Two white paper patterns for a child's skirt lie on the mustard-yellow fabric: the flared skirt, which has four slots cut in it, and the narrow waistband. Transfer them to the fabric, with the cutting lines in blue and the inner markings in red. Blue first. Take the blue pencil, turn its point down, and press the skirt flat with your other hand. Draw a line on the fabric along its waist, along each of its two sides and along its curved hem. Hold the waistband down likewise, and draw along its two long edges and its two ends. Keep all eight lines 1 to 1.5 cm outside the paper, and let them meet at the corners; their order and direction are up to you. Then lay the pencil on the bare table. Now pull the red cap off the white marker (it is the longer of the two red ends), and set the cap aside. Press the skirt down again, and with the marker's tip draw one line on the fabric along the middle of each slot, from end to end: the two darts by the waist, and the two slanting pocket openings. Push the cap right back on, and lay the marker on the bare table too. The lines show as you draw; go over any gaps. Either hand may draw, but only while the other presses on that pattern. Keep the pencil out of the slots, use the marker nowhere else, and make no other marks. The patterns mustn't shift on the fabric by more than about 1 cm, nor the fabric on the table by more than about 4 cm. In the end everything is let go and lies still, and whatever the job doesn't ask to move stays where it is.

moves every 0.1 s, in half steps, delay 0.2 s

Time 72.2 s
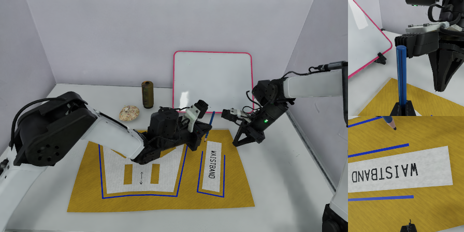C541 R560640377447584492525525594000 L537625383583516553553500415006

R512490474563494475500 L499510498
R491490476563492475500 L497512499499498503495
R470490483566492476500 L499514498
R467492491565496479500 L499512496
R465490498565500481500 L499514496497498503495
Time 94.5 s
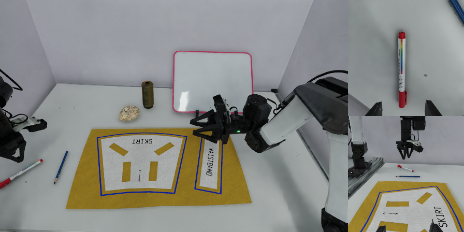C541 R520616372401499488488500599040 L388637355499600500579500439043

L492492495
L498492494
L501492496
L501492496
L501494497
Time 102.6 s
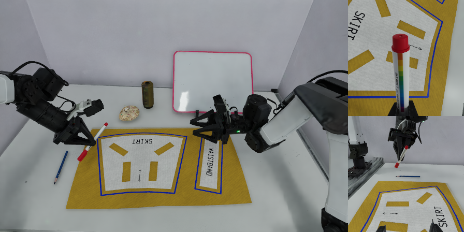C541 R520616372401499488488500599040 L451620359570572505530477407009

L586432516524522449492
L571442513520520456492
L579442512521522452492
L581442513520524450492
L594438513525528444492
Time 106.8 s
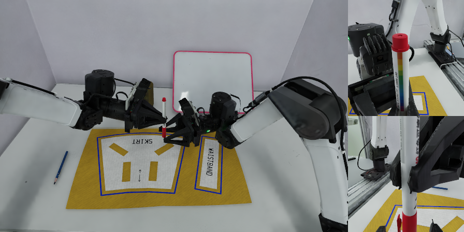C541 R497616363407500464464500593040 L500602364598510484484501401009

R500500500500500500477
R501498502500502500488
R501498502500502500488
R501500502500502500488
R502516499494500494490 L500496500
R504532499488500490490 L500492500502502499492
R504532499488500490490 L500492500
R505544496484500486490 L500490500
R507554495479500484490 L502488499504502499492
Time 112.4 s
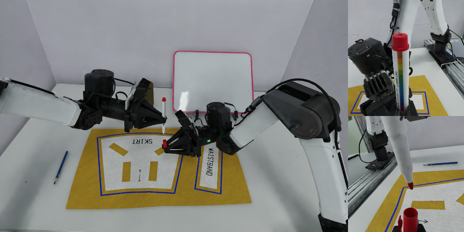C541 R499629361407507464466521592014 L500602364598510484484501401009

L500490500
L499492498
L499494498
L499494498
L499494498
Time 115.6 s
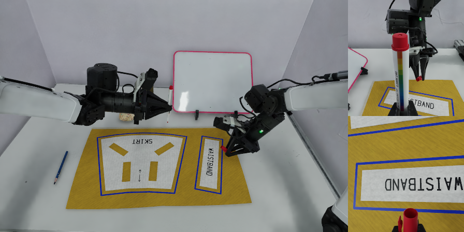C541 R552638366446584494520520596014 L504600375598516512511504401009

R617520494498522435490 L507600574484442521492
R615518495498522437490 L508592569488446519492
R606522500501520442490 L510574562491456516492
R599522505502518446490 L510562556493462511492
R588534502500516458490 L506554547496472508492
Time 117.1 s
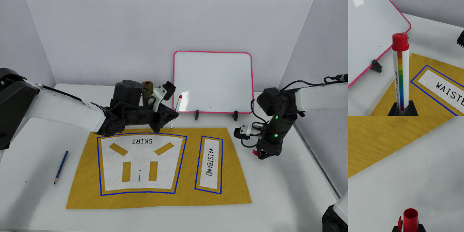C541 R581647371495600507542496591014 L509620390581534548551500414009

R522550467483504489490 L502494506
R523544468483504489490 L503486503505500496492
R521538469486504490490 L503488501
R521538469486504490490 L500492500
R521536469486504490490 L500496500
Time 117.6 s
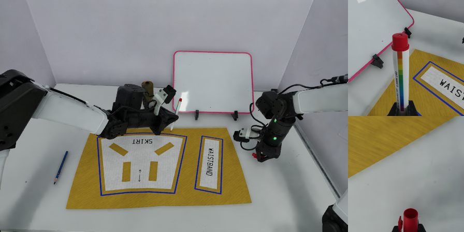C541 R582649370495600506542497591014 L509623391580535550553500415009

R523536468486504490490
R520532472486504490490
R515520482491504493490
R506508494
hold
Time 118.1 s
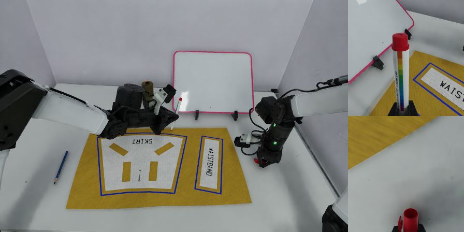C541 R584653367499600501543500590014 L509622391580534550553500415009

hold
hold
hold
R500498500500498500518
R499498498500498500518
R500498500500498500516
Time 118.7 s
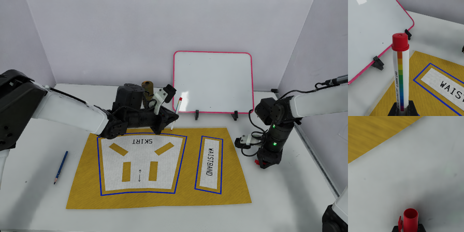C541 R584654367500600500544500590014 L509622391580534550553500415009

hold
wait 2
R500476489496500499500 L500502500
R503452480491502499500
R485430488499496503470 L500506500
R463410509511492507470 L500506500
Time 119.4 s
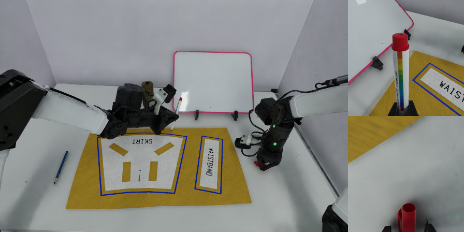C541 R585654365501600497544502590030 L509622391580534549553500415009

R446404528520488510484 L500508500
R424420519524478515500 L500510500
R412442504524470515500 L500514500
R426460495520474514500 L500514500
R419468493523468517500 L500516500
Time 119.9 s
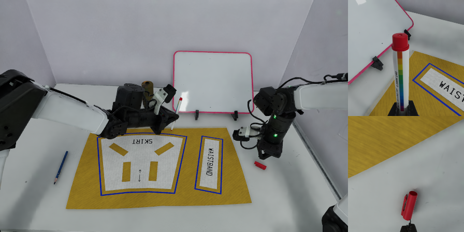C541 R579643366499600504537497593000 L509622391580534549553500415009

R414478493524466519500 L500520500
R428484494519470517500 L500520500
R415482494522466520500 L498522501
R409480496525462523500 L500524500
R425482497522468520500 L500526500
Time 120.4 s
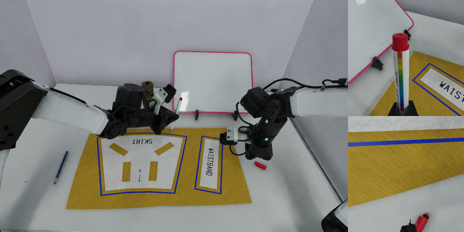C541 R567640363492599512520489597000 L509622391580534549553500415009

R413478495525462521500 L500528500
R408478497528462524500 L498530501
R420480497523468522500 L497528499
R410478492525462523500 L499530498
R405472496528460524500 L499534498
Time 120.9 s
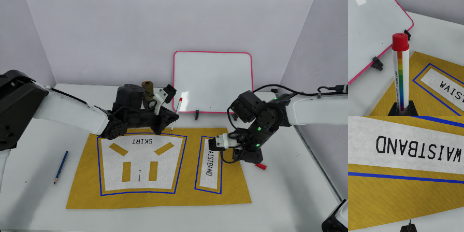C541 R553640360482596520499479598000 L509622391580534549553500415009

R390472491531454527500 L499538498
R380472486532448529500 L497542499
R381470488532448529500 L497542497
R379470488532448531500 L497540497
R378474485532446529500 L496542495
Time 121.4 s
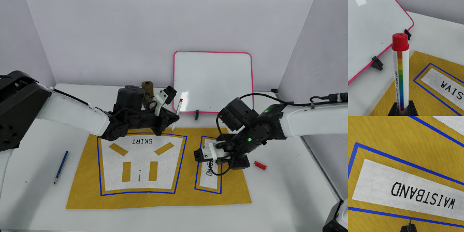C541 R540639357470592526480468592000 L509624392580533550553500415009

R379482482531446527500 L494544496
R380486479530446525500 L494546494
R380484479529446528500 L494548494
R380482479529446528500 L493552492
R380482479530448530500 L493554492
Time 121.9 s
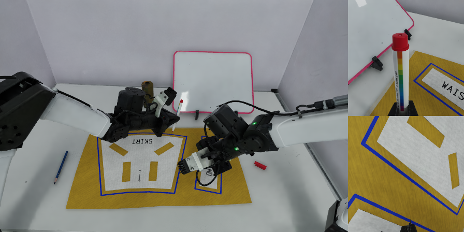C541 R521638353451583528457450575000 L510625392581532550553500415009

R378486480527452528500 L490554491
R376488481525458529500 L490550491
R396502484517468524500 L490548489
R413508489512476521500 L490548489
R433490497509484520500 L490550489495500504492
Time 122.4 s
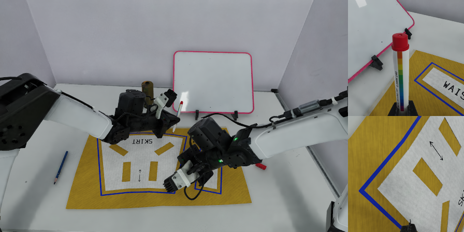C541 R508644349442578523444441559000 L510627393581531550553500415009

R447490500506488517500 L490552489496500506492
R455492499503490514500 L489552487496500506492
R457488499503492514500 L489550487494500506492
R463496496502492510500 L489550487496498506492
R463494496502492510500 L490550489496498506492
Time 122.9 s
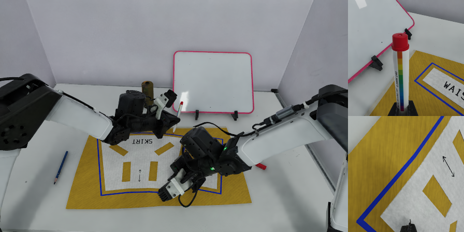C541 R504652348441578521441441555000 L510627393581531550552501415009

R461488497502492512500 L490546491496498506492
R463490496502492510500 L494534494
R466496493499492509500 L494526494
R469502492498492507500 L494526494
R471502491498492505500 L494528494
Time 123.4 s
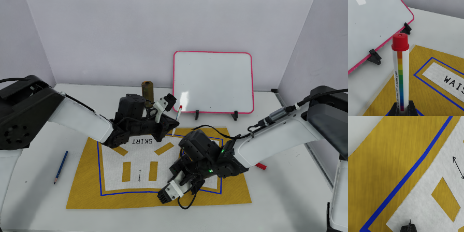C541 R504653348441578521441441555000 L510630392581532550552500415009

R477508489497492503500 L494528496
R480514486496492501500 L495524498
R484518485496492499500 L495522498
R486518484496492499500 L495520498
R488518483495492498500 L495514498
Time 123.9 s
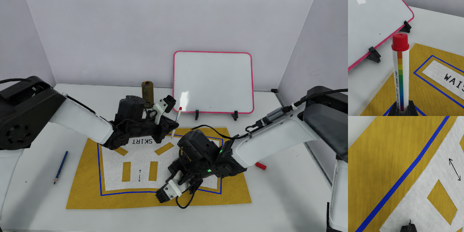C541 R502653349440577521441440555000 L509632392580533550552500415009

R489518483495492498500 L497512499
R489516483495492498500 L497510499
R489518483495492498500 L497510499
R489516483495494498500 L497508499
R491518482495494498500 L499506498
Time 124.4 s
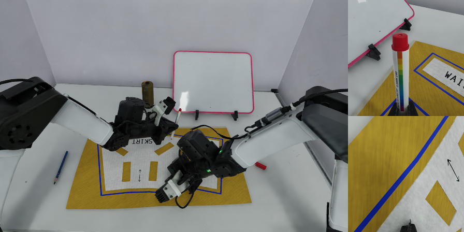C541 R502653349440577521442439554000 L509634391580533550553500415009

R500518481492494496500
R504518482492496496500
R504516482492496496500
R504516482492496496500
R504516482494496494500
R504516482494496494500
R509516488494496494500 L497506503
R511516494494498494500 L496512506501500497492
R512516493494498494500 L494524506500500500492
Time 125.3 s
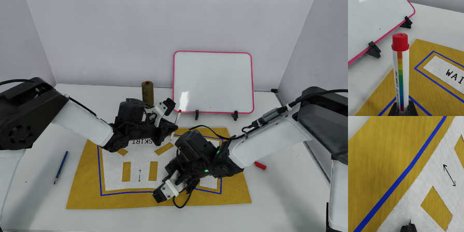C541 R500653349438576521442438553000 L509635391580534550553500415009

R512516493492500495500 L493534505
R512516493492500495500 L492540501495500504492
R512516493492500495500 L490538497493500505492
R512516493494498494500 L485520495491500505492
R512516493494498494500 L478512491490500508492
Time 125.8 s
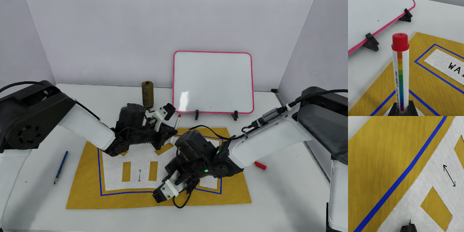C541 R500653349438576521442438553000 L509640391579535550553500415009

R511516494494498496500 L465512485491500510492
R511514494494500496500 L455512476489500510492
R511514494494500496500 L444512463489500510492
R511516494494500496500 L436512459489500510492
R511516494494500496500 L440506462490500508492
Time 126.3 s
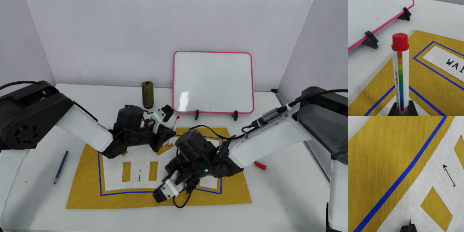C541 R500653349438576521442438553000 L506640388579536550553501415009

R512516493494500494500 L444502469491500505492
R512516493494500494500 L460484483496500501492
R512516493494500494500 L475468494503500497492
R511514494494500496500 L488438507507502489492
R511514494494500496500 L497408514509502484492
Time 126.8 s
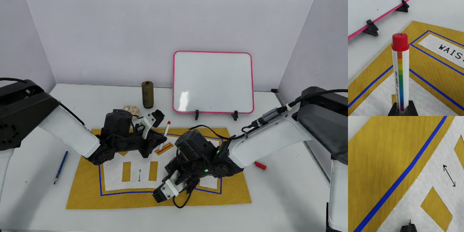C541 R500653349438576521442438553000 L499640382578538550553501415009

R511514494494500496500 L500398517510502481492
R511516494494500496500 L497414503507502485492
R511516494494500496500 L493442488501502491492
R511516494494500496500 L486466467495498498492
R512516493494500494500 L480476450492498503492
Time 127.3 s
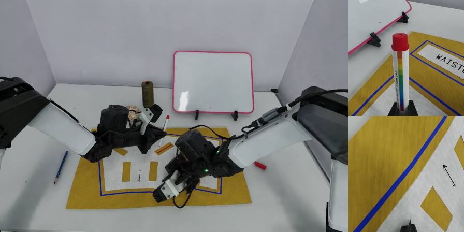C541 R500653349438576521442438553000 L499632382580532550553502415009

R512516493494500494500 L483474459492496503492
R512516493494500494500 L493474462
R511516494494500496500 L497482467496498501492
R511514494494500496500 L494494466494498502492
R511514494494500496500 L494492470
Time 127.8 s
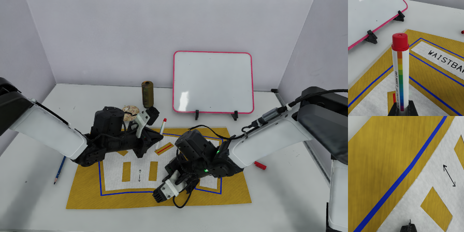C541 R500653349438576521442438553000 L496632375579536550553502415009

R511516494494500496500 L496488482496498499492
R511516494494500496500 L497488491
R512516493494500494500 L497490497497498499492
R512516493494500494500 L497496497
R512516493494500494500 L497500497496498499492
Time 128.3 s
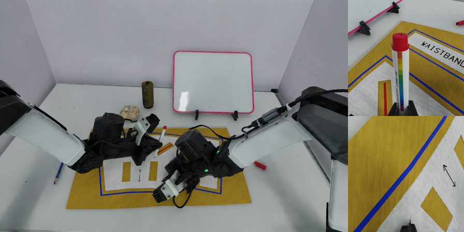C541 R500653349438576521442438553000 L496635371578538549552502415009

R511516494494500496500
R511514494494500496500
R511514494494500496500
R511516494494500496500 L499496498
R512516493494500496500
R512516493494500494500
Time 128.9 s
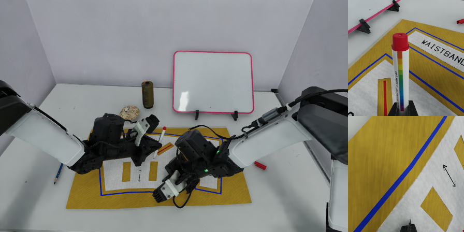C541 R500653349438576521442438553000 L496635370578539549552502415009

R512516493494500494500
R512516493494500494500 L497496499
R511516494494500496500
R511514494494500496500 L498496501
R511514494494500496500 L500494500
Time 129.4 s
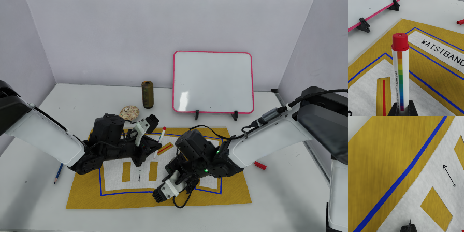C541 R500653349438576521442438553000 L495636370578540549553500415009

R511516494494500496500 L501492502
R511516494494500496500 L501494502
R512516493494500494500 L501496502
R512516493494500494500
R512516493494500494500
